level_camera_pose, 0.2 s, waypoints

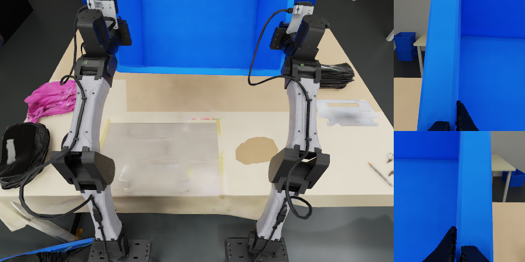R 276 377 674, -3 5 100, 100 5 2, 5. L -245 364 676, 2 3 100, 100 0 -2, 5. Camera 849, 0 82 57, 100 -1 0
R569594419497505600600505502005 L439591419502503600600500498005

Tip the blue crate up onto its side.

R569585420498492600600504502000 L438582420501489599600500499000
